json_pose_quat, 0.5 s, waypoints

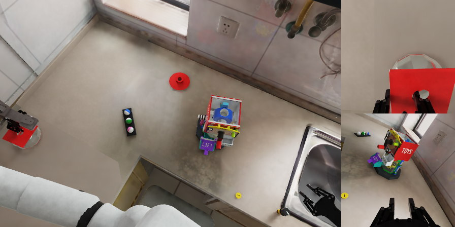R 380 -338 215, 40 87 -28, 86 -25 45, 26. L 116 761 81, -1 0 -100, -99 -12 1, 41. Camera 99 26 1024, 36 19 -91, 47 -88 0
{"right": {"position": [0.380, -0.338, 0.215], "rotation": [0.191, -0.549, -0.581, -0.570], "gripper": 0.026}, "left": {"position": [0.116, 0.761, 0.081], "rotation": [0.004, 0.749, -0.662, -0.002], "gripper": 0.041}}

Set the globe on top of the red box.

{"right": {"position": [0.381, -0.338, 0.215], "gripper": 0.025}, "left": {"position": [0.148, 0.728, 0.151], "rotation": [0.010, 0.747, -0.657, 0.103], "gripper": 0.000}}
